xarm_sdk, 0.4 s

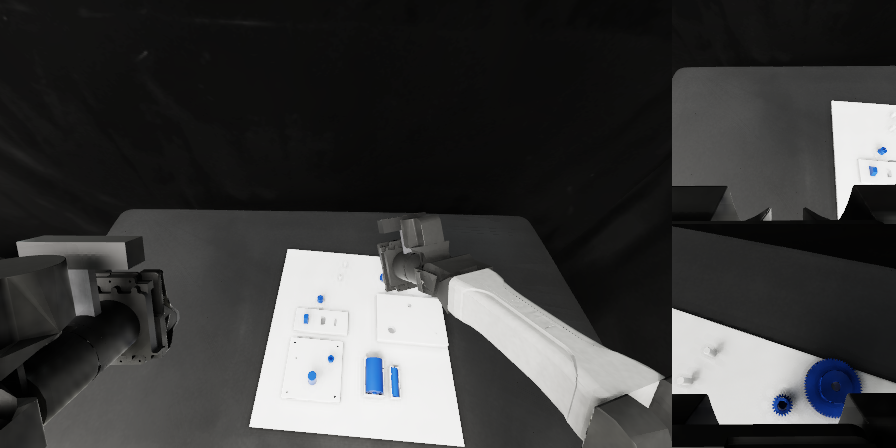R 492 -136 54, 61 14 -78, 22 -98 0, 31. L 341 248 235, 76 -1 -64, -2 -100 0, 27. Camera 187 33 632, 63 -6 -77, -5 -100 4
right.set_servo_cartesian([492.1, -136.4, 53.7, 180.0, -38.4, 12.8])
right.set_gripper_position(352)
left.set_servo_cartesian([341.4, 247.8, 234.9, -179.7, -49.9, -1.2])
left.set_gripper_position(312)

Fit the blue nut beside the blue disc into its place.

right.set_servo_cartesian([500.0, -134.5, 63.3, 180.0, -39.9, 12.9])
right.set_gripper_position(346)
left.set_servo_cartesian([341.5, 247.6, 234.9, -179.8, -49.9, -1.1])
left.set_gripper_position(308)
